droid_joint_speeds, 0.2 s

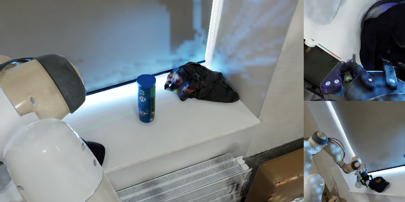R joints 40 28 -18 -126 12 151 146, 513 195 34, 0 -3 -100, 72 -69 2, 59. Camera -185 1 907, 73 -19 -66, -25 -97 0

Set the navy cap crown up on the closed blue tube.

[0.03, 0.01, -0.02, 0.01, -0.04, -0.02, 0.03, 0.80]
